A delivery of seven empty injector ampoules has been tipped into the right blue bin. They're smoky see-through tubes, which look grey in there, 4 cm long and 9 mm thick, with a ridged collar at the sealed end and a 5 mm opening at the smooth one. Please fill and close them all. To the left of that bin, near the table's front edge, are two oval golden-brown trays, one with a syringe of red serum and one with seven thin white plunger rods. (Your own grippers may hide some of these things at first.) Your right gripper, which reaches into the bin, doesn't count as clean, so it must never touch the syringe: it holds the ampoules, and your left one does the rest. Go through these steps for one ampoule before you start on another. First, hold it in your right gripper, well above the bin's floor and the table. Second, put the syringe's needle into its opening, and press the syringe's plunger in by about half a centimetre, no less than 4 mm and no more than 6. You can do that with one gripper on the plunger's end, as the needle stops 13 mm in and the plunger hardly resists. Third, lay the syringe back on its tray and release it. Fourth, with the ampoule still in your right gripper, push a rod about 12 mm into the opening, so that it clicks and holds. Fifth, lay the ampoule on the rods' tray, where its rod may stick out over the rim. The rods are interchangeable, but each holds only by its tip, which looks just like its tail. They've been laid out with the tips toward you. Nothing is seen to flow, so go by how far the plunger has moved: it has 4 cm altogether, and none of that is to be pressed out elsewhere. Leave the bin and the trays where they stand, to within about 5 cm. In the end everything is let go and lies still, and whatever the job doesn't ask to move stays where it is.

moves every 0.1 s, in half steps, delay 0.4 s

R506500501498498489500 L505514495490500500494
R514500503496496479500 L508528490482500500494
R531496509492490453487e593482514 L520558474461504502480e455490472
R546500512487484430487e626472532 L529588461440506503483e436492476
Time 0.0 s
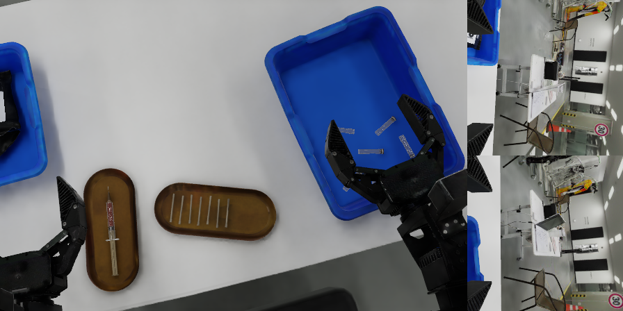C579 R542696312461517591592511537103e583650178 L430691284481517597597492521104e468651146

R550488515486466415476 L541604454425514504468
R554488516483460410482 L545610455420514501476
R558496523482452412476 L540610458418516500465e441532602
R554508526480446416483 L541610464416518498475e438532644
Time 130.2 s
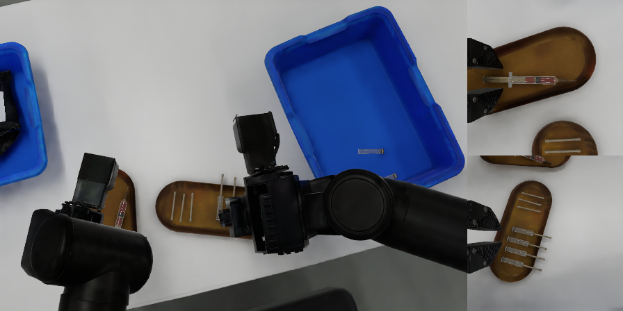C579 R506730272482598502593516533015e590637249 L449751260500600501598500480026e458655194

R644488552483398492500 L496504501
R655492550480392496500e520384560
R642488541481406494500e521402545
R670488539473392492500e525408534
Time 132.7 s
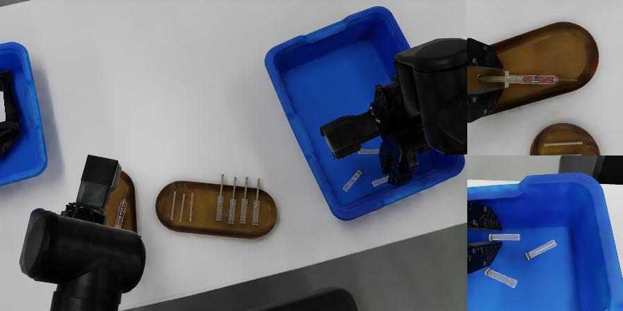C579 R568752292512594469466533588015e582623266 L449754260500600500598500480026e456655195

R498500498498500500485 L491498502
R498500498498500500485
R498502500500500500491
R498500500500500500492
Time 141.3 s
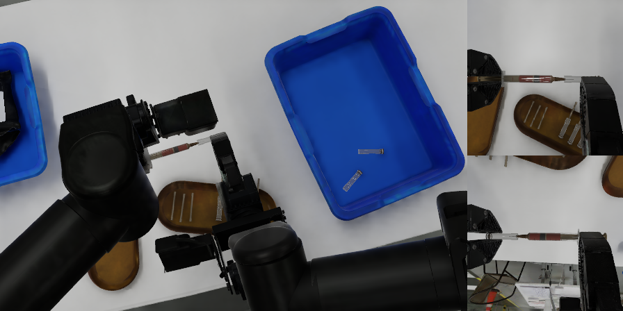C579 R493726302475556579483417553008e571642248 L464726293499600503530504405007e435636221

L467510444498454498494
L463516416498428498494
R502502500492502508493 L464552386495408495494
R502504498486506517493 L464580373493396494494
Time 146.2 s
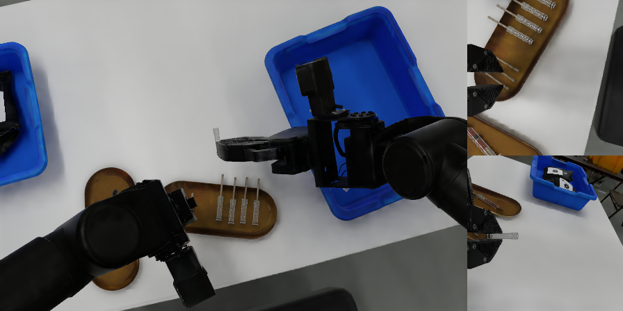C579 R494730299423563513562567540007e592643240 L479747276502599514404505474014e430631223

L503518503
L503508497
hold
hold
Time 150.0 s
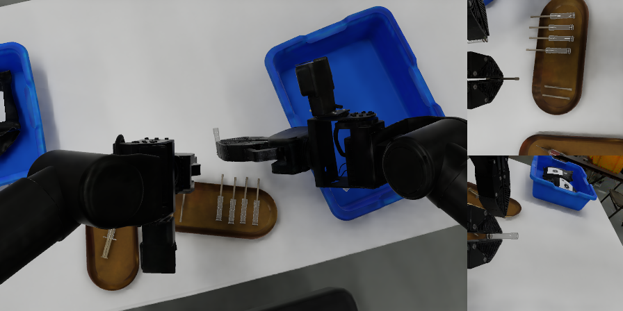C579 R494730299423563513562567540007e592643240 L481731297514594530401514502003e429622230

L535510497512496482498
L519508488506498491498
L510508482
L505504489
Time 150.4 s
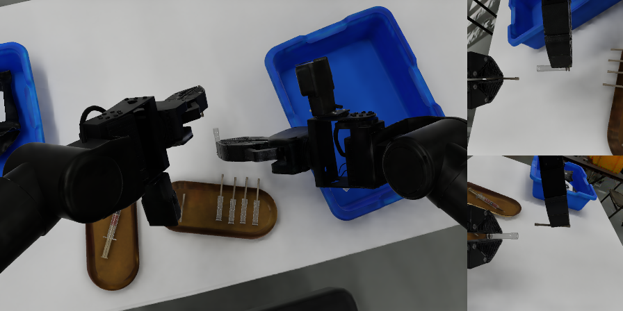C579 R494730299423563513562567540007e592643240 L490722319534576555408540502003e427625227

L503502495
hold
hold
hold
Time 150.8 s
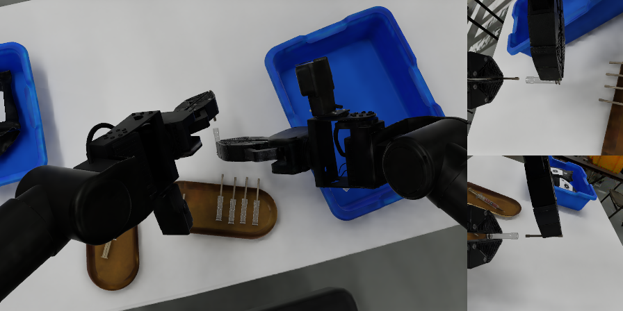C579 R494730299423563513562567540007e592643240 L492723317537573557410543503003e428628224

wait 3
L498502498
L497504495
L498506491
L500506490
L502504492
L501502494
hold
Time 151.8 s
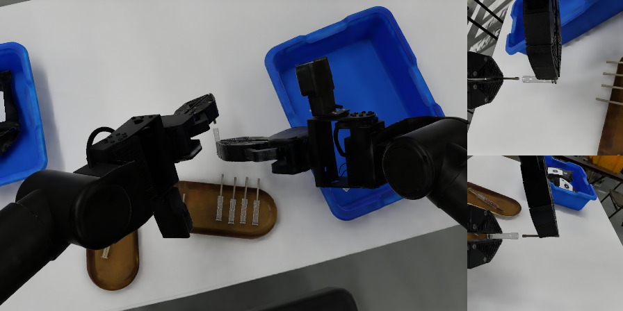C579 R494730299423563513562567540007e592643240 L492724316537573557410543503003e427628224

hold
L500502498
hold
L500502498
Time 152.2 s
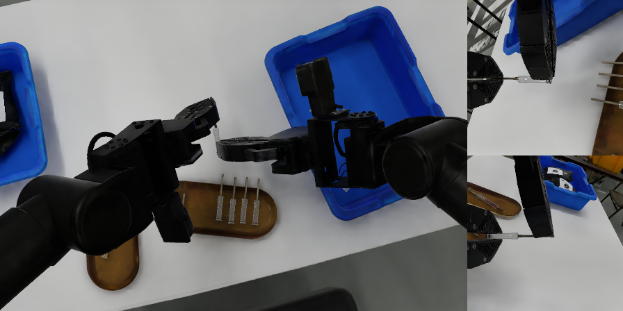C579 R494730299423563513562567540007e592643240 L492724315537573557410543503003e427629223

L501502496
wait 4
L500500502
L497500505
L497500503
L499498504
hold
L500498502
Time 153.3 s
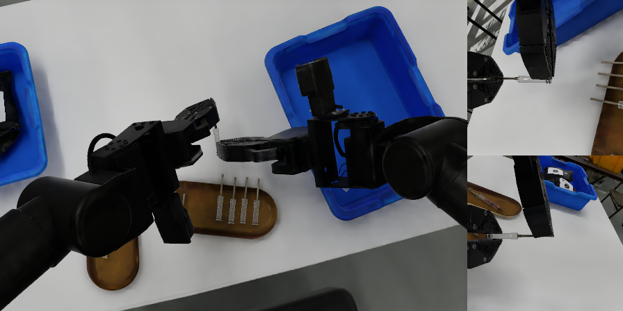C579 R494730299423563513562567540007e592643240 L492724314537573557410543503003e427629223

hold
hold
L500498500
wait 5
L500502498
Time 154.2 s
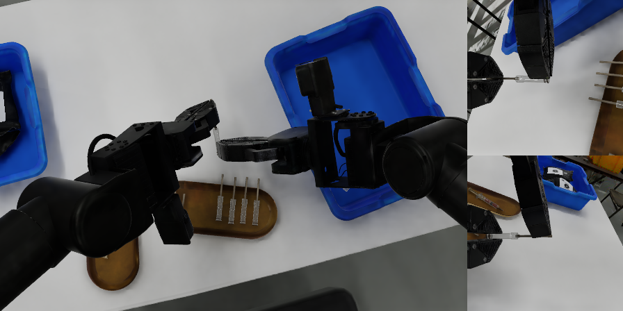C579 R494730299423563513562567540007e592643240 L492724314537573557410543503003e427629222

L501502494
L502504490
L503506488
L503506488
L503506488
L503506488
L502504492
L502504492
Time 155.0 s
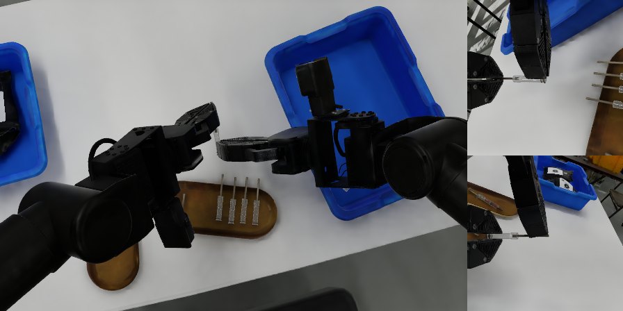C579 R494730299423563513562567540007e592643240 L492725313537573558410543503003e426629222

L501504494
L501504494
L503504495
L503504495
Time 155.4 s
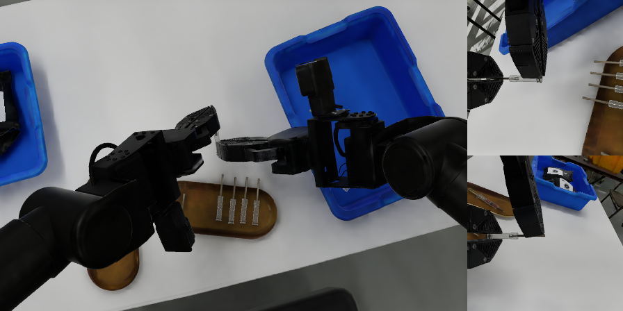C579 R494730299423563513562567540007e592643240 L492725312537573558410543503003e426630221

L503504495
L503504495
L503502497
L501502496498502500525
L501502496498500500525
L498496500500500500520
L495486505502498500508
L483474494498494498500
L472464486495490495500
L457466472479468483500
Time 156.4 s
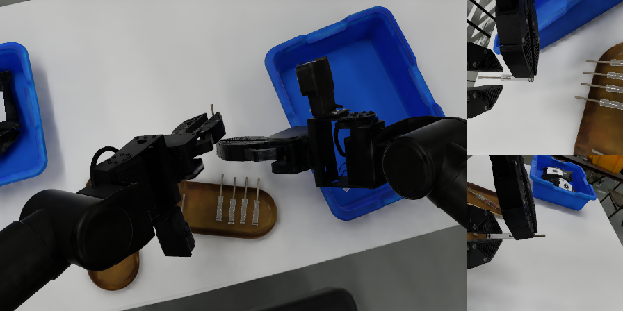C579 R494730299423563513562567540007e592643240 L493726310537574556410543503024e425630220

L449474460465450474500
R497500487511510498494 L444486449456432468500
R493500478521522496494 L439496444450420467500
R486510433512532484494 L440502438450414468500
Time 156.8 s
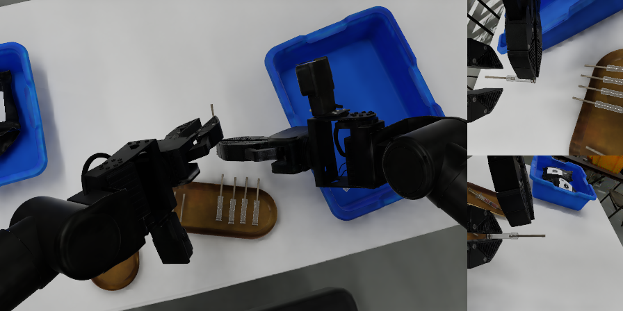C579 R494730299423563514562567540007e592644239 L489722305535576554413548489026e420629216

R484518406500540471494 L442500436451412471500
R465526390481540463494 L447500433453408473500
R460546385464540457494 L447500435456406478500e516540444
R460562411450528458494 L451500436459406481500e530544455
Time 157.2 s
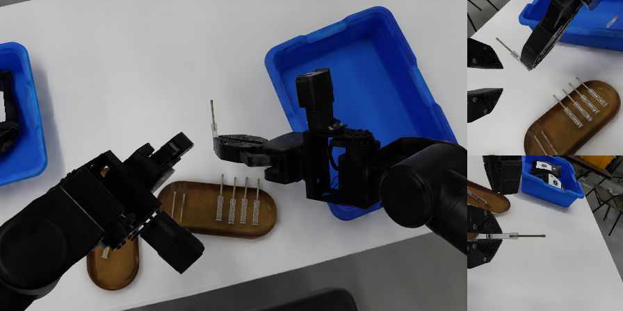C579 R495731298432566532573557537007e592647231 L477720294526586543447550431026e414631205

R464576433441518462494 L457500435461404483500
R481560484464512478495 L458510438464402488500
R481536504487504493495 L459518442467400491500
R496528501 L460554440470400496500
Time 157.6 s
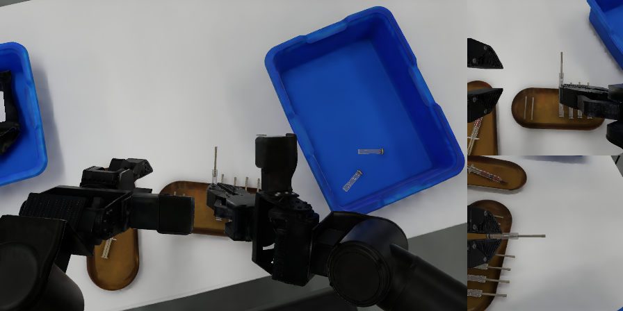C579 R490741276466590527594534504006e583653220 L464721281516595527513526404026e416638196

R498520500e499494522 L457582444473400502500
R496510499e507494522 L471602445475416503500
R507510504 L492616443480430498500
R507506504502500498514 L498590463488458497500
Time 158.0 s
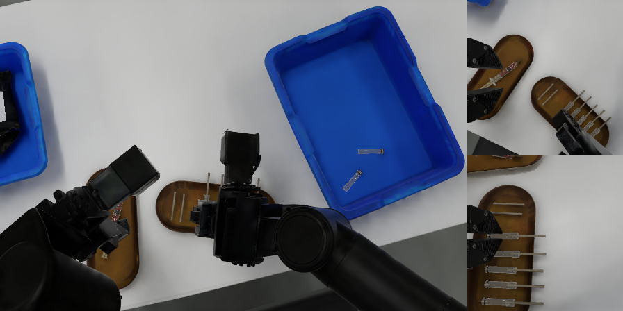C579 R488751274477596513597524495006e569653225 L453726269506599512575504434026e429647193

R504504499500500500510 L506560481495480497500
R502502498500500500507e509496514 L505536495498494500500
Re511494517 L502522498
R505502505 L502512500
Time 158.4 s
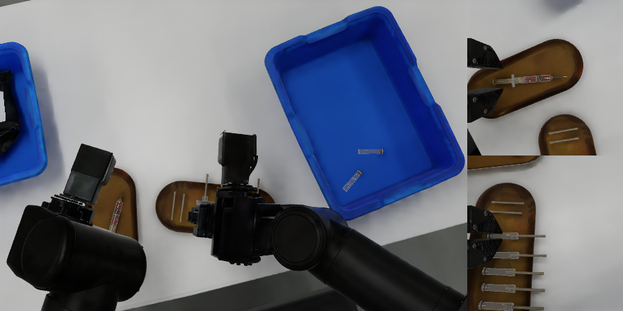C579 R487752274477596513597524495007e569652228 L446745260499600501597501475026e450654193

R503500505 L500506502
hold
hold
hold
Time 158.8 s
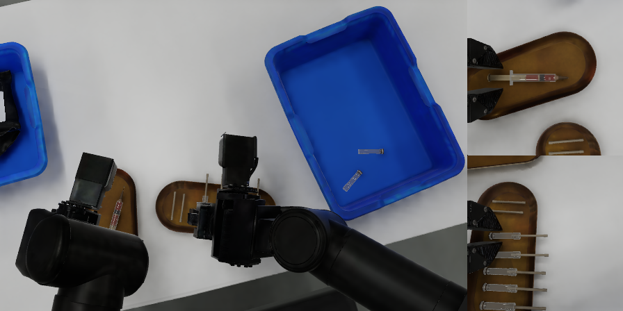C579 R488752274477596514597524495014e569652229 L447750260499600500597501477026e455655194

hold
hold
hold
hold
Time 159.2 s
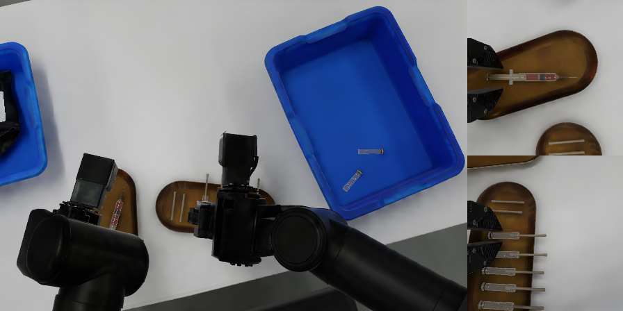C579 R487752274477596513597524495014e569652229 L447750259499600500597501477026e455655194

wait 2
R500484500 L500502500
R500468500 L500504500
R504430501500496500500 L500508500498498498500
R512404501500492498500 L498512500
R541400519505474495500 L498514502
